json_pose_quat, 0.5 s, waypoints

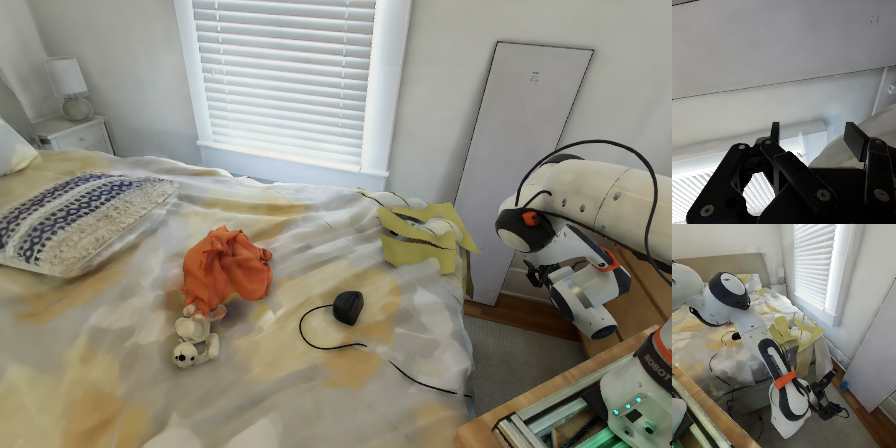R 513 -374 -18, 94 -34 -3, 4 21 -98, 70. Camera -68 646 712, 75 -35 -56, -40 -91 4
{"arm": {"position": [0.513, -0.374, -0.018], "rotation": [0.458, -0.348, 0.628, -0.524], "gripper": 0.070}}

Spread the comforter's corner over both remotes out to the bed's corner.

{"arm": {"position": [0.515, -0.372, 0.023], "rotation": [0.427, -0.387, 0.606, -0.549]}}
